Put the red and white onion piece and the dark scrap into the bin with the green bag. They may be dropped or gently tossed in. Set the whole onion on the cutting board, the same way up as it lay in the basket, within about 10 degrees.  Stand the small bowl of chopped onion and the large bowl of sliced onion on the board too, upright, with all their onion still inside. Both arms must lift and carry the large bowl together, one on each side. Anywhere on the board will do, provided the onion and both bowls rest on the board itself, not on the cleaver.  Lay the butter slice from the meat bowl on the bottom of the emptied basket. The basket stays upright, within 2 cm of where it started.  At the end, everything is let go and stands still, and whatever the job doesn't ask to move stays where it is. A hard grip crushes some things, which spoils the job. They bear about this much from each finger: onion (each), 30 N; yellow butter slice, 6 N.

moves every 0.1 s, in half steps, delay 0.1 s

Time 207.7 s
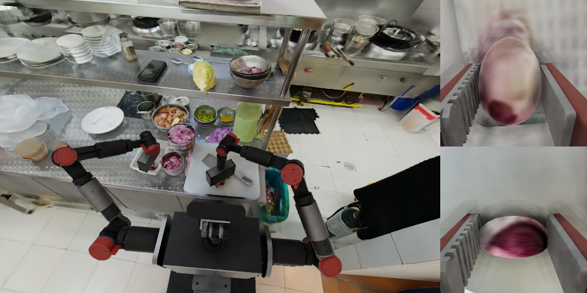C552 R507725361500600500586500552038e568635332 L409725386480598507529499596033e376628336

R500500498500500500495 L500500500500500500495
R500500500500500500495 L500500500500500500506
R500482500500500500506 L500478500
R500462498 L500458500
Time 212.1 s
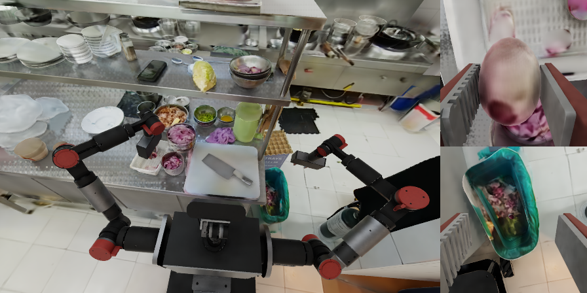C552 R620718389512593535595500468050e650637306 L418695386481598507528499596033e386619330

hold
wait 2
L510498503502502500500e508500503
L539494511504510504500e531496510
L579490518507516508500e565496517
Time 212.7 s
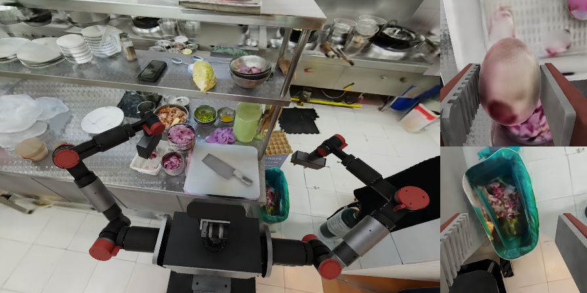C552 R620718389512593535595500468050e650637306 L420694387479597509531498595033e390619331

L622492518509524507500e592498524
L655504507509532507500e612506526
L684518489506538506500e626516525
L700536464502542504500e636528521
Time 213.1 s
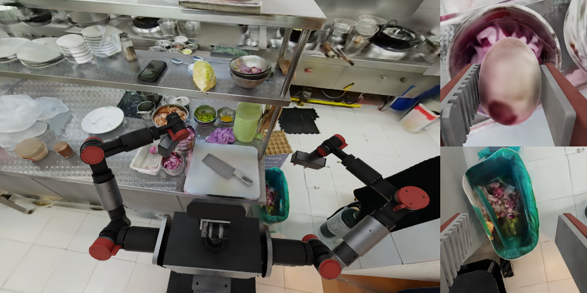C552 R620718389512593535595500468050e650637306 L447694389478596518549495587033e407620334

L702552438498542502500e635538515
L692564414494540500500e629548507
L670568402490536499500e614550500
L637564400488530497500e594548493
